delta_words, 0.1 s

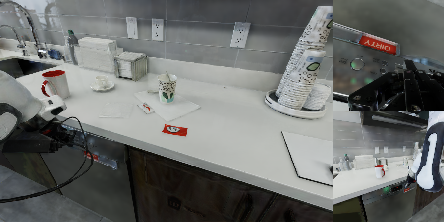R -360 450 467, 13 92 37, -99 10 8, 1. Camera 361, 1 53 85, 100 -3 0

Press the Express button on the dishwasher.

R right 1 away 11 ccw 1 close 1
